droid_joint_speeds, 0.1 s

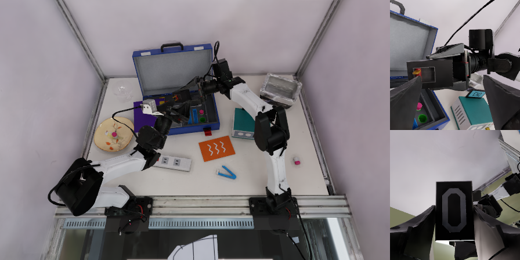R joints 25 125 108 -19 -66 93, 393 63 261, -8 97 -24, -57 -24 -78, 46. L joints -41 75 31 63 -20 -25, 333 78 295, 90 -32 31, -44 -74 50, 84. Camera -179 -3 962, 50 3 -86, 0 -100 -3

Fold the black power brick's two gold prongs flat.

[0.00, 0.00, 0.00, 0.00, 0.00, 0.00, 1.00, 0.05, 0.21, 0.06, 0.15, 0.04, 0.02, 0.00]
